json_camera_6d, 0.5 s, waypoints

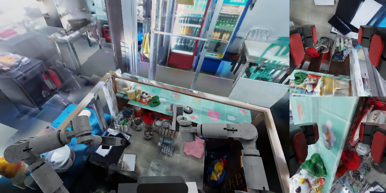R 234 146 1236, 3 2 100, -7 100 -2, 106. L -213 316 1031, 8 31 95, -99 -8 11, 106. Camera 1241, 1 -70 -71
{"right": {"position": [0.234, 0.146, 1.236], "rotation": [0.997, 0.066, -0.033, -0.067, 0.998, -0.017], "gripper": 0.106}, "left": {"position": [-0.213, 0.316, 1.031], "rotation": [-0.106, 0.949, -0.297, -0.991, -0.078, 0.105], "gripper": 0.106}}

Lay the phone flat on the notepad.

{"right": {"position": [0.232, 0.147, 1.235], "rotation": [0.998, 0.056, -0.032, -0.056, 0.998, -0.017], "gripper": 0.106}, "left": {"position": [-0.270, 0.324, 1.223], "rotation": [-0.240, 0.918, -0.316, -0.926, -0.315, -0.210], "gripper": 0.106}}
